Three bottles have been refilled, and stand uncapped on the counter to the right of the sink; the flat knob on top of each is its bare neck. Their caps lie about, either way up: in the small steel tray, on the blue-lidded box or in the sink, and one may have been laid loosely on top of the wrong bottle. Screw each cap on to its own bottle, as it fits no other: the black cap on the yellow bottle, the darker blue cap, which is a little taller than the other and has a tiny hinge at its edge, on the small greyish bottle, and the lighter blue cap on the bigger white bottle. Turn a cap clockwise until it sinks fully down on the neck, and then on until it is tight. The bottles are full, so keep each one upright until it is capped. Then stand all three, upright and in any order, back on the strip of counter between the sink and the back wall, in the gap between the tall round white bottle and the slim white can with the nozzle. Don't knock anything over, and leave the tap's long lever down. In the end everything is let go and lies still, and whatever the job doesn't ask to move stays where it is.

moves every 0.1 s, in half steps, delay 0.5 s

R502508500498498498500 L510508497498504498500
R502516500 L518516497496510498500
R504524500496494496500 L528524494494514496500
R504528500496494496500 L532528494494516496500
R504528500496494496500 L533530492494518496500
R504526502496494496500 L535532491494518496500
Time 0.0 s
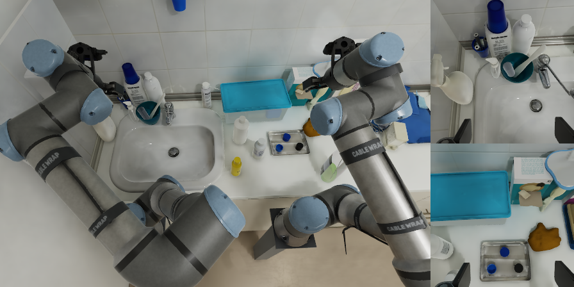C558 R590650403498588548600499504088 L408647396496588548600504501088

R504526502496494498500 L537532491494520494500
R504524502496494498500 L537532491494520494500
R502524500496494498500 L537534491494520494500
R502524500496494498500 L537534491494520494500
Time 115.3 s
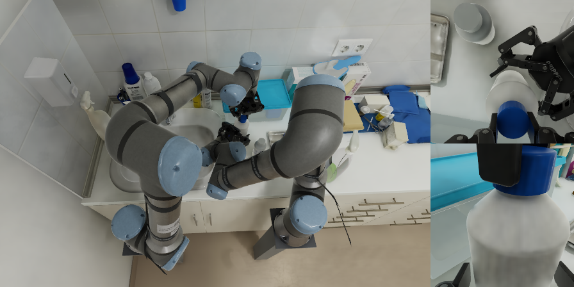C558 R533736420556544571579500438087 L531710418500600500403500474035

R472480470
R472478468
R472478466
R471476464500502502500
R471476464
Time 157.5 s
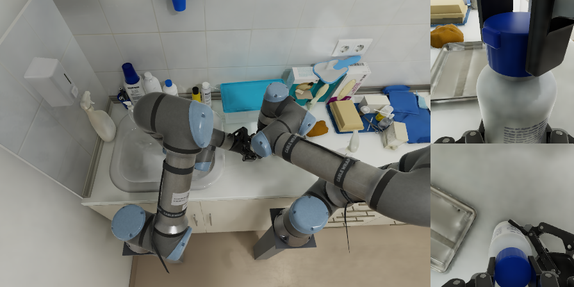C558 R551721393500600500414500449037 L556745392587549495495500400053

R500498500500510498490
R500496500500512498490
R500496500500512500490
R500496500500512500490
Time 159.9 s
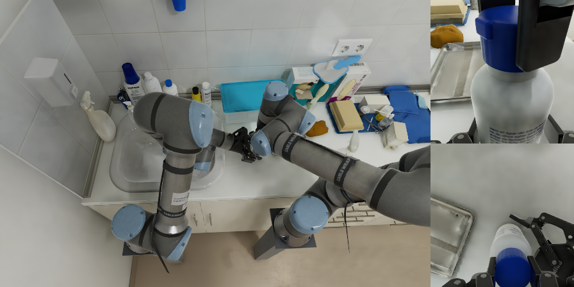C558 R551720393500600501410500457037 L556745392587548495495500400078

hold
hold
hold
L488494501
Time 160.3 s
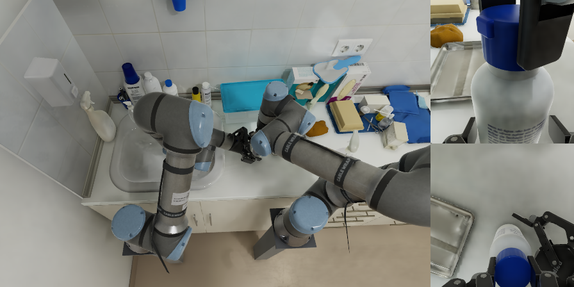C558 R551721393500600500410500457037 L556745392587549495495500400078

L478490502
L468484500
L470484500
L466480500
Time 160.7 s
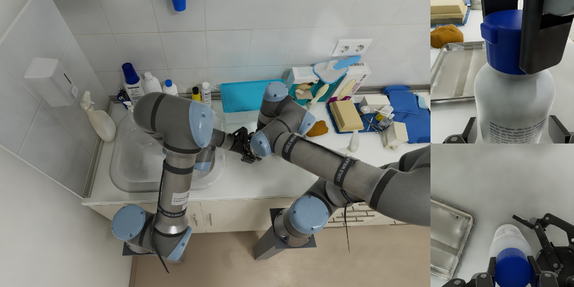C558 R551721393501600500410500457037 L556745392587548495495500400078

L464480501
L460478501
L458478501
L456476501
L460478501
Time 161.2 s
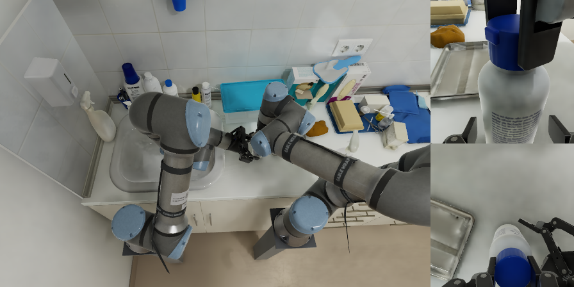C558 R551721393501600500410500457037 L552743392587548495495500400078

R500492500 L460484495
R500484500 L461488489
R500476500 L459492483500500498500
R498470500 L458494479
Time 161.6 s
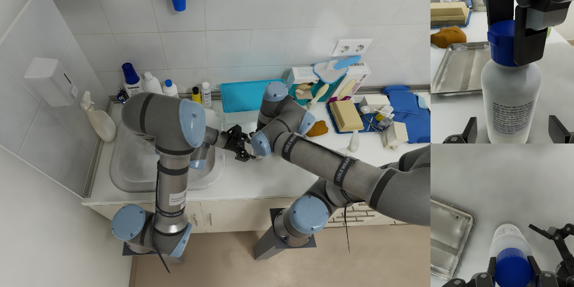C558 R551721393500600500410500457037 L547740393587548495495500400078

R498468502 L456496477
R498466502 L456496477500500496500
R498468502 L460496479
R492468507 L465498480
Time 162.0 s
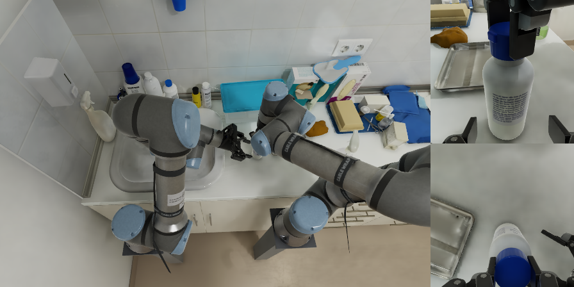C558 R551720393500600500410500457037 L543738392587548495495500400078

R487466511500498500490 L471498482504498498500
R481466515 L475498484
R479464518 L477500486506498500500
R477464518500496500490 L477498486506498500500
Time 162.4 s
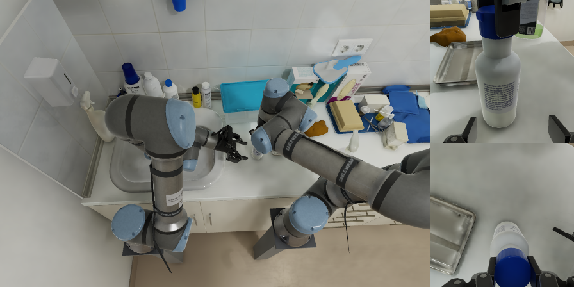C558 R551716393500600500410500457037 L537738389588547495495500400078

R475464520 L477500486506496500500
R475464520 L477500486506496500500
R475466520500496500490 L479500487506496500500
R475466520 L477500488
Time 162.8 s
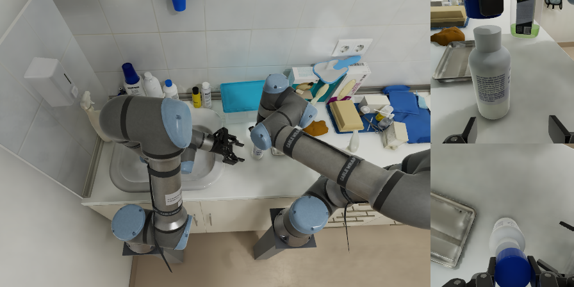C558 R549712395500600500410500457037 L534738387588547496495501400078

R475466520 L477500490
R475466520500496500490 L477500490502500502500
R475464520 L477500488
R475464520 L475500488498502504500
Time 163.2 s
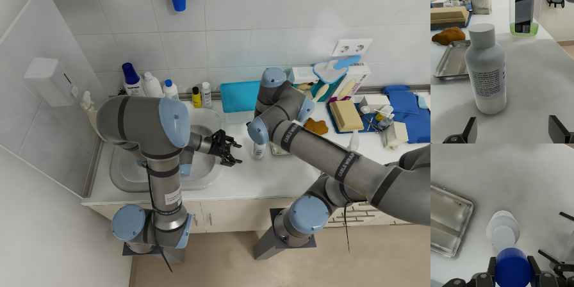C558 R546707397500600500411500455037 L531738386588547499497503400078

R473464522498496500490 L475500488
R473464522 L475500488
R473466520 L477500490
R473468520500496500490 L477500490
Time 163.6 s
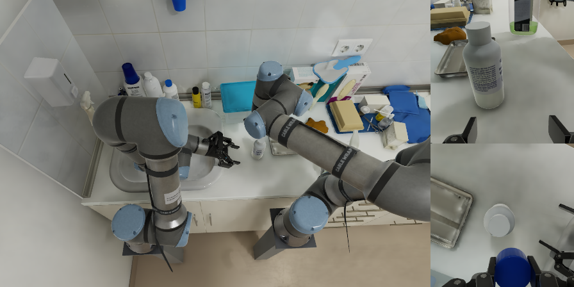C558 R543703399500600500411500454037 L529738384588547500497505400078

R473468520 L477500490496502502500
R473468522 L477500488
R473466522500496500490 L475500488
R473466522 L475500488496502500500
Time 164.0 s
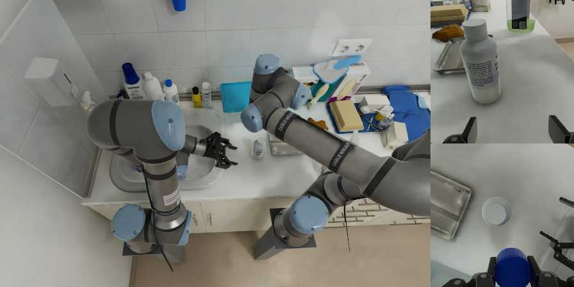C558 R540698402500600500412500453037 L526738383588548499497504400078

R473466522 L475500488496502500500
R473466522500496500490 L477500488494504500500
R473468522 L477500488494504500500
R471470522 L483500489
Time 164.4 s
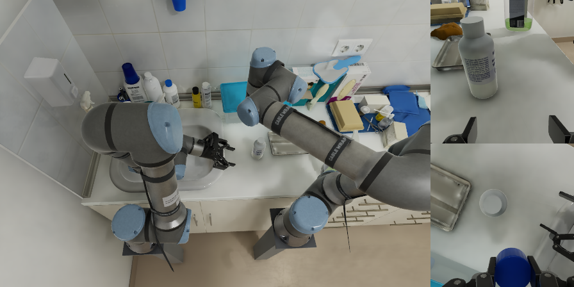C558 R537694405500600500412500452037 L523738382587549498496503400078

R470472522500496500490 L487500493
R470472522 L494500496
R468474522498496498490
R468474524498494498490
